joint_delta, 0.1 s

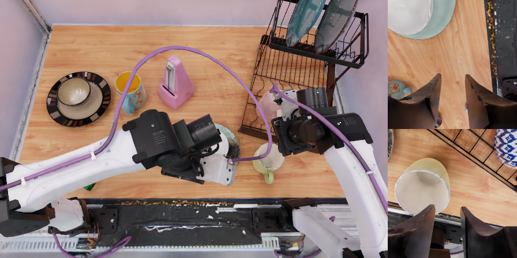R joints 8 62 58 -66 -1 -11, 192 -286 148, 33 6 -94, 31 -95 5, 31. L joints -68 95 96 -76 4 36, 127 10 199, 2 -26 -97, -96 25 -9, 30. Camera -28 -12 819, 37 -2 -93, -1 -100 2

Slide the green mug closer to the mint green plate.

R508501491499513510499 L500500500500500500499
